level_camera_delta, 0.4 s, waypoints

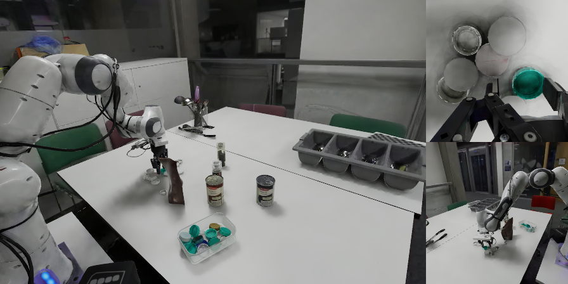R -303 614 1020, -1 100 -3, 27 3 96, 57. Camera 636, -2 42 91, 100 6 0

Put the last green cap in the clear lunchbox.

R503509510503499499499
